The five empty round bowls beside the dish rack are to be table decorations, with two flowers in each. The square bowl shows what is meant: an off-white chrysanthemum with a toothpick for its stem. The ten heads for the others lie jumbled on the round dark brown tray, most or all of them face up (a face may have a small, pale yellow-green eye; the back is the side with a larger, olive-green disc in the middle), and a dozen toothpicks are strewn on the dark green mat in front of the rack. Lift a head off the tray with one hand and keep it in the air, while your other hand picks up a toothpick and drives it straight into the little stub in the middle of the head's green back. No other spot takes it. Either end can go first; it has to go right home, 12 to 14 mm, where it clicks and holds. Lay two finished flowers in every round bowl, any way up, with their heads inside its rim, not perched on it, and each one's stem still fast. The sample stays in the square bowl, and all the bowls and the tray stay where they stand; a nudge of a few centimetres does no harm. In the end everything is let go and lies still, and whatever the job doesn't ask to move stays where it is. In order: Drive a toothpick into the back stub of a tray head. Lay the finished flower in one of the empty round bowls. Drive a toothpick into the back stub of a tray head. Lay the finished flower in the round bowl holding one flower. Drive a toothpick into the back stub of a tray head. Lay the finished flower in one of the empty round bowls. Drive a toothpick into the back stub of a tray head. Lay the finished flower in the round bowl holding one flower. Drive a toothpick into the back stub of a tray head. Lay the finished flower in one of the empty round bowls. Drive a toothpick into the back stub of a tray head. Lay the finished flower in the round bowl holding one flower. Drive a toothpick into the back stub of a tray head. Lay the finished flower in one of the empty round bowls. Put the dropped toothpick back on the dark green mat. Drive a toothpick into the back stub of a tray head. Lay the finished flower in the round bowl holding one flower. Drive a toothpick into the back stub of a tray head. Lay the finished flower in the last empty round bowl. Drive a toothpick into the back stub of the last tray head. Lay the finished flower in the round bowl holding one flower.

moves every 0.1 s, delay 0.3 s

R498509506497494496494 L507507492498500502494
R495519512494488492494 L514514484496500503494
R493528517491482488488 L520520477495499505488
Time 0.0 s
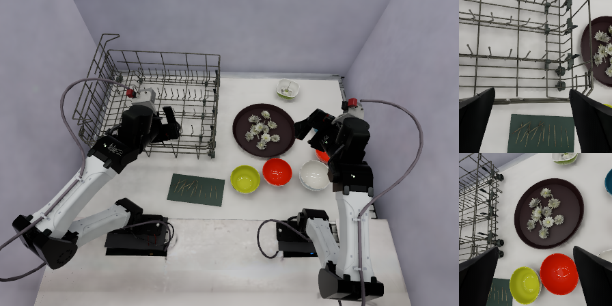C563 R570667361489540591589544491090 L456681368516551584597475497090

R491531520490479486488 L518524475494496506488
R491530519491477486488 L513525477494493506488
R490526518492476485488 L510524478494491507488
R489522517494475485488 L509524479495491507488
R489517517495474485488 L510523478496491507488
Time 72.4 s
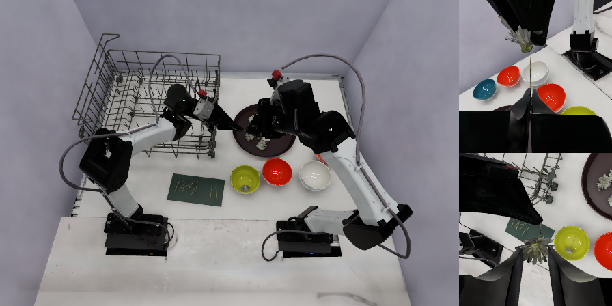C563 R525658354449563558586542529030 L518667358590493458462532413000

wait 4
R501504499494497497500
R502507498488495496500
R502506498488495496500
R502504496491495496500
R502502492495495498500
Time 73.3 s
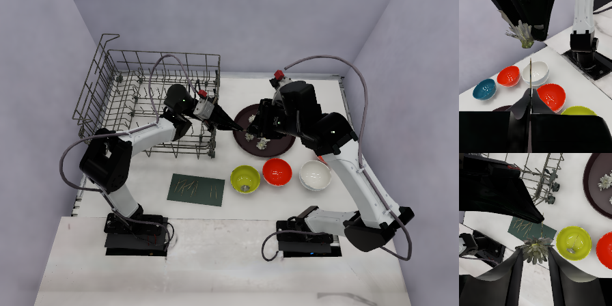C563 R526657353449563558585544528030 L518667358590493458462532413000

R502497491498496499500
R501496494499497499500
R502496495
R502496497
hold
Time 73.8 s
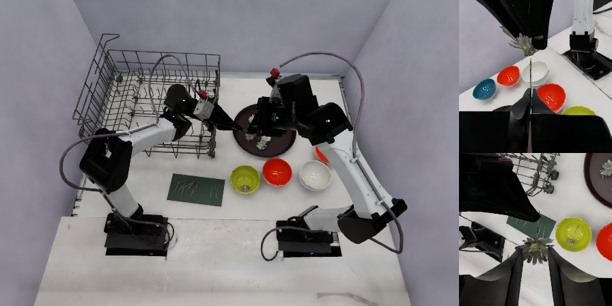C563 R526660353449569551586544526030 L518667358590493458462532413000

hold
R500502501
hold
hold
hold
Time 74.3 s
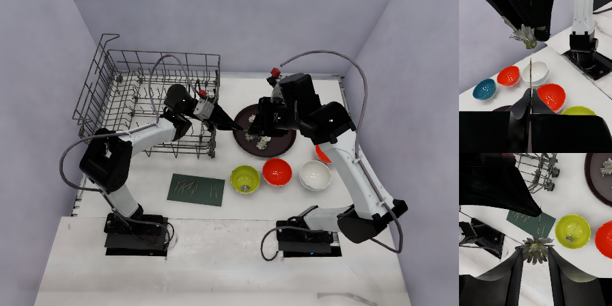C563 R526659352448570549586543528030 L518667358590493458462532413000

hold
R499501502
R498502503
R497504504499500499500
R497506505
R496507505498500499500
R497507505
R497506504499500499500
R497506504
R496507505498500499500
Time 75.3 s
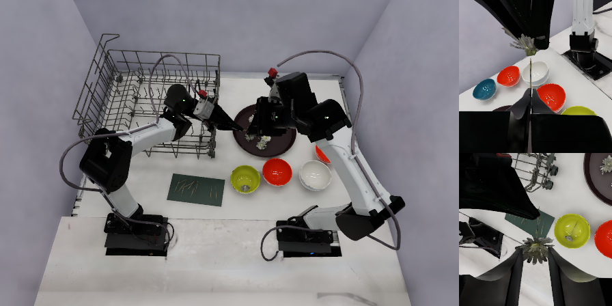C563 R526660353450572548586543527030 L518667358590493458462532413000

R495508506
R496506505
R497504504
R498503504
R498503504
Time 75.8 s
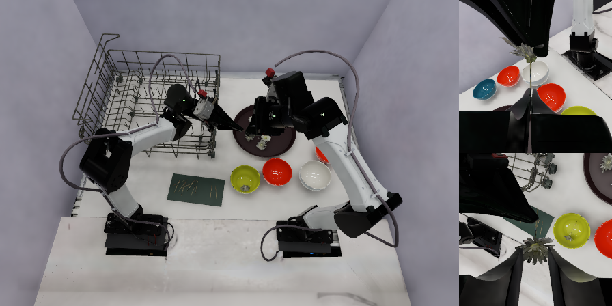C563 R525662354450573546587542526030 L518667358590493458462532413000

R498503504
R498503504
R498503504
R498503503
R498502503
R499502503
R499502502
R499501502
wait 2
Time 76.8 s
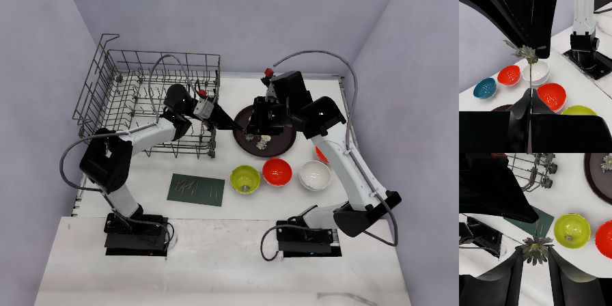C563 R524663355450574546587542526030 L518668358591493459463532413000

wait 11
R500501500499500499500
R499502502
R499502502
R499502501
hold
hold
hold
R498502502499500498490
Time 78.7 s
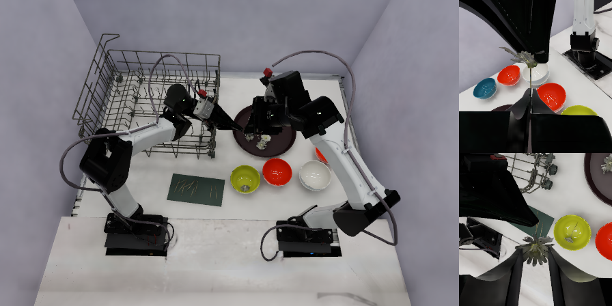C563 R524663355450574546587542526030 L518668358591493458462532413000

R498503504
R498503503
R500500503
R500498501
R501498501
R501498501
R501498501
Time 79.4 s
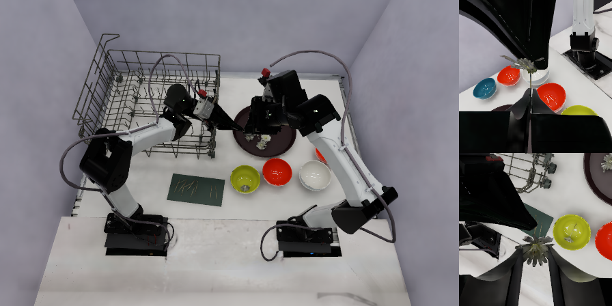C563 R523665356451575544587542525030 L518668358591493458462532413000

R500498501
R500498501
R500498501
R500498500
R499498500
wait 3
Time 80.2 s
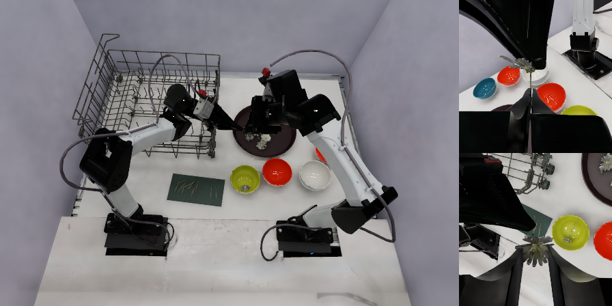C563 R524665357452575545588541525030 L518668358591493458462532413000

R501499498
R502499496
R503497495
R504495493
R506493492
R507491491
R508490490
R508490490
R508490489
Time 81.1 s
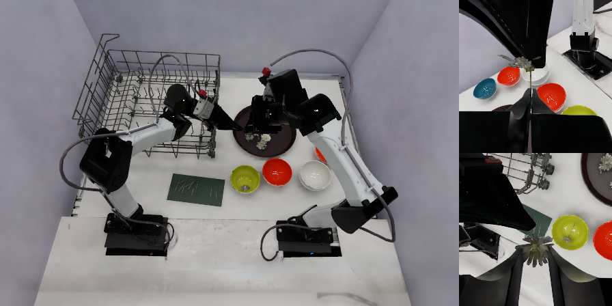C563 R524664356452575545588541525030 L518667358591493458462532413000

R509490489
R509491488
R511493487
R510498487
R510501488498500498490
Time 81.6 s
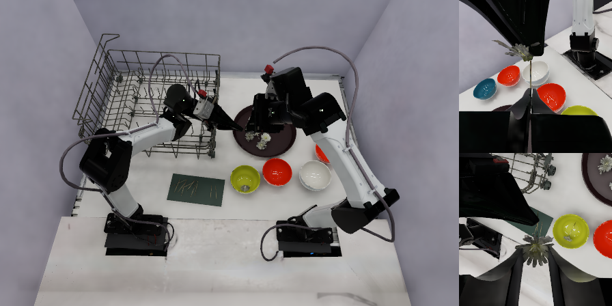C563 R525660356451574547587541526030 L518667358591493458462532413000

R509503489497500498490
R508503490497500498490
R508503490497500498490
R507502490
R506502491
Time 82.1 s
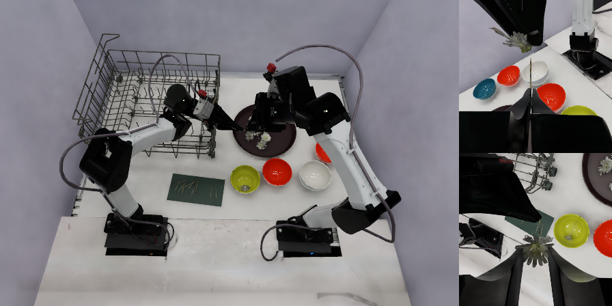C563 R525658355451573547587541526030 L518667358590493458462532413000

R505501494
R503501497
R501502500
R500502501
R500502502
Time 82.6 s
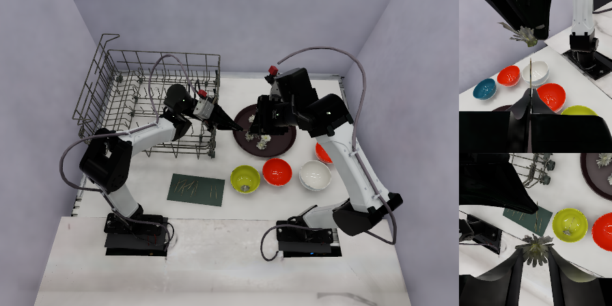C563 R527658352452575546588541525030 L518667358590493458462532413000

R500502502
R500502502
R499502502
R499501501
R499502501
R499501501
R499501501
R499501501
R499501501
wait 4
R499501500505494497505
R499500500509489494500
R499499499513484491500
R500498498515482490500
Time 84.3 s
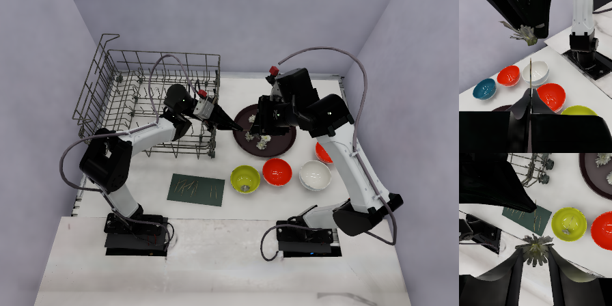C563 R527658352452575546588540525030 L518667358590493458462532413000

R501498498516481489500
R502497498517481488500
R503495498518481488500
R503494497519481489500
R504494497519481489500
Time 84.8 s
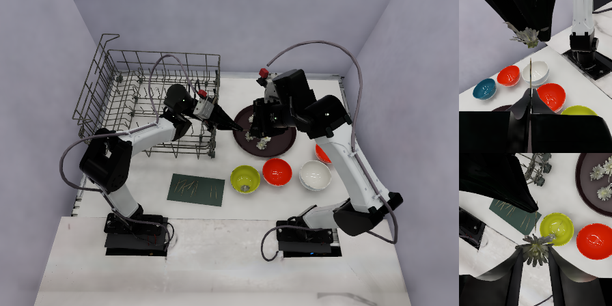C563 R527659352451574546585527545030 L518667358590493458462532413000

R504494497519481489500
R503493498519480489500
R503494499519480489500
R502494499519480489500
R502494498519481489500
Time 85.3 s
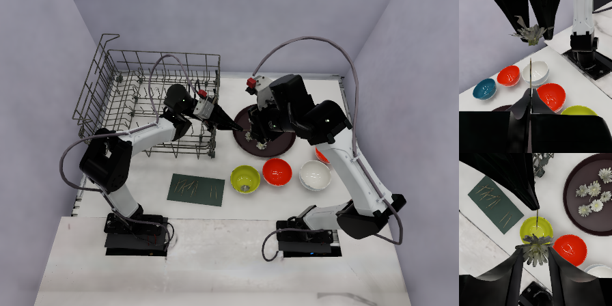C563 R527658351450572548574506567030 L518667358590493458462532413000

R501493498519480489500
R501494499519481489500
R501495500518481489500
R500496499518481489500
R500495499518481490500
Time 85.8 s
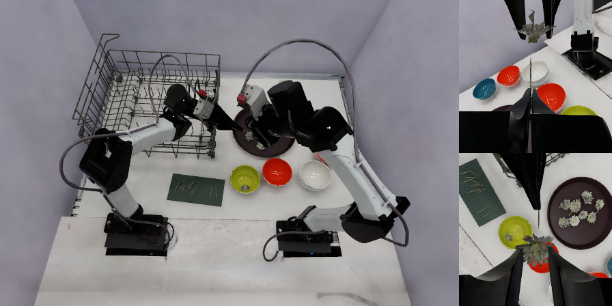C563 R527658350448570549554483582030 L518667358590493458462532413000

R499495499519480490500
R500495500514486493500
R500494500510491496500
R499494500506496499500
R499495500504498500500
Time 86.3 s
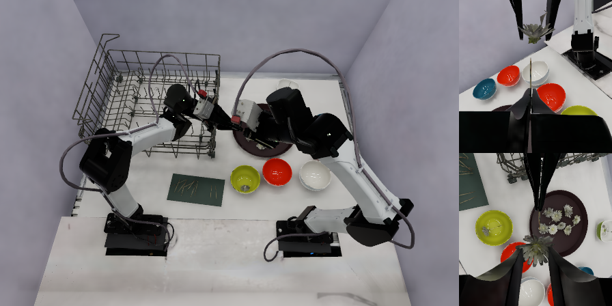C563 R527658350446568549530461587030 L518667358590493458462532413000

R500496499503499501500
R500496499
R500497498
R500497498
hold
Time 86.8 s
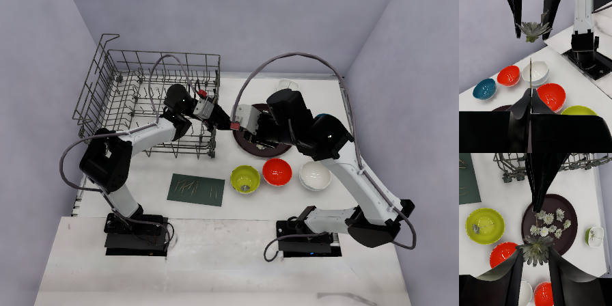C563 R527658350445567550524456586030 L518667358590493458462532413000

hold
hold
hold
hold
hold
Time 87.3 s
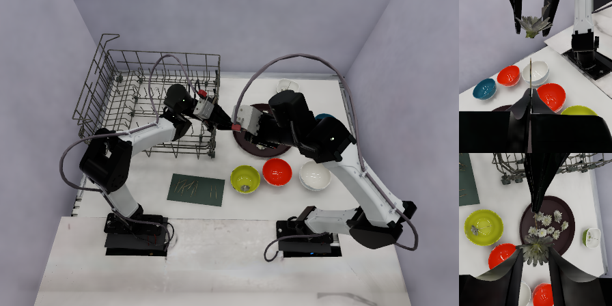C563 R527656350444565551524454585030 L518667358590493458462532413000

hold
R500501501496506505500
R500501501493511510500
R500500502490517515500
R500498502489520518500
R501495503488522520500
R501494503488522521500
R501495503488523521500
R500495503487523521500
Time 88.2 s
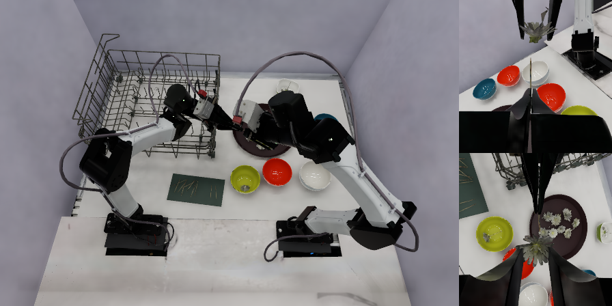C563 R526658350444564552539465585030 L518667358590493458462532413000

R500495503487523521500
R500495505488523521500
R501496505488523520500
R501496505488523520500
R501495506488524521500
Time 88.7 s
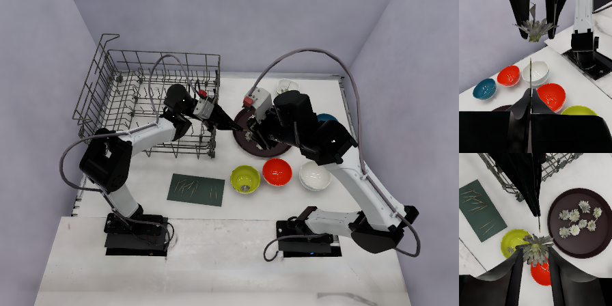C563 R526657350444560557565488575030 L518667358590493458462532413000

R500497507488524521500
R500498507488524521500
R500497507488524521500
R501496508488524521500
R501496508488524521500
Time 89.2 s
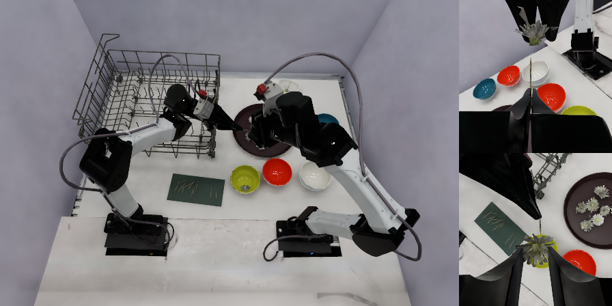C563 R525658351447557562581514557030 L518667358591493458462532413000

R502496507492519515500
R502496506495513510500
R502496505498508506500
R502496504500505504500
R502496503501503502500
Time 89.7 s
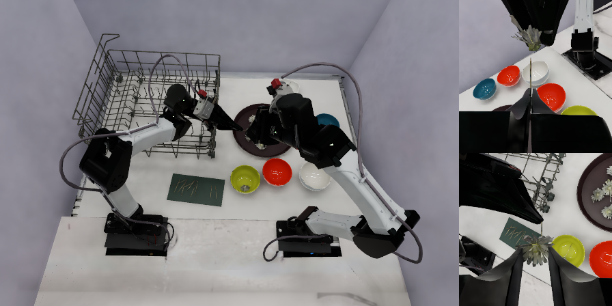C563 R525659352451556567587537533030 L518667358591493458462532413000

R503497503501503501500
R503497502
R502498502
R502498501
R501498501
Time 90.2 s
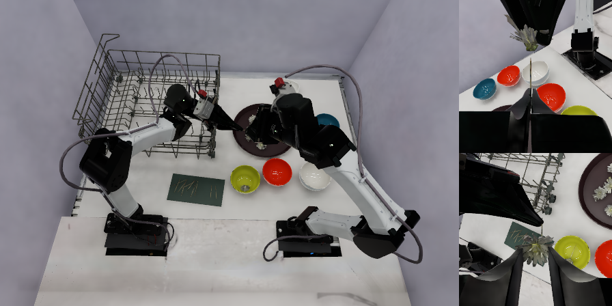C563 R525658353452555568587541528030 L518667358591493458462532413000

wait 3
R501501499495497499500
R502504498490495497500
R501504497491495497500
R498505493492494498500
R497507490494493498500
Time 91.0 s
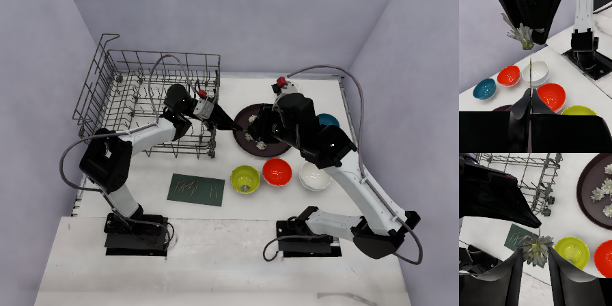C563 R526658354453555569587541526030 L518667358591493458462532413000

R498504490496494498500
R498503493497495498500
R498502494498496499500
R498501495498496499500
R498501497
